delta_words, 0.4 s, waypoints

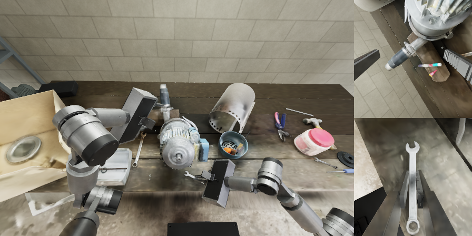R 104 670 145, -51 82 25, 45 0 89, 10. L -79 425 317, 32 74 59, -51 66 -55, 92. Camera 701, 2 81 59, 100 -2 0

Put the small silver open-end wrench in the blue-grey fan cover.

R right 83 up 87 away 69 tipnear 9 cw 18 tipright 9 close 10 L close 1
